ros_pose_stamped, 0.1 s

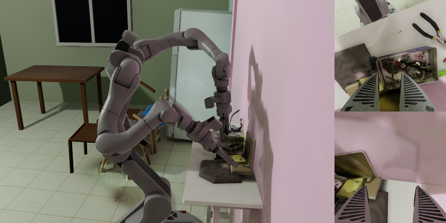R 324 -314 142, 77 3 -63, 3 -100 -2, 119. L 339 -33 127, 11 -6 -99, 47 88 0, 59. Base. Camera 27 -1571 821, 0 94 -34, 100 -1 0
right_pose: {position: {x: 0.3236, y: -0.3138, z: 0.1419}, orientation: {x: -0.904, y: -0.008, z: -0.428, w: 0.015}}
right_gripper: {position: 0.1189}
left_pose: {position: {x: 0.3391, y: -0.0332, z: 0.1275}, orientation: {x: 0.243, y: 0.968, z: -0.016, w: 0.060}}
left_gripper: {position: 0.0586}
base: {forward: 0.0000, left: 0.0000, turn_left: 0.000}

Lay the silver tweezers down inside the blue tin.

finished: true
